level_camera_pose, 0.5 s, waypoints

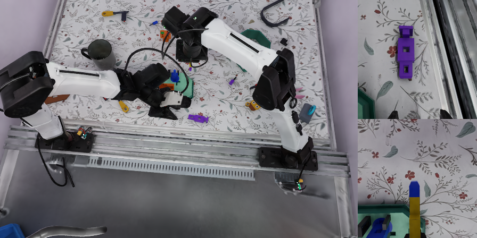R 47 742 470, 2 97 25, 100 -1 -4, 8. L -8 796 280, 64 74 -21, -24 -6 -97, 37. Camera 854, 0 95 31, 100 -1 0
R512686368502597525600499496008 L498699320564574479476494403037

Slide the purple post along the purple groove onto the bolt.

R512684367501597526600500496000 L505699322569571484478500402037
